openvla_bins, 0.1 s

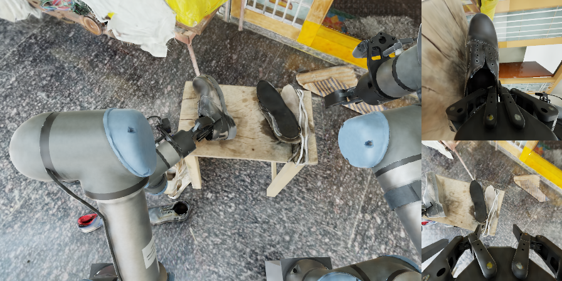R 345 -100 641, -6 10 99, 98 -16 7, 77. L 20 -72 777, 75 -59 31, 8 -38 -92, 7. Camera 1292, 1 -39 -92

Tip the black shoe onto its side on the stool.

128 128 128 128 128 128 225 128 128 129 128 128 128 0
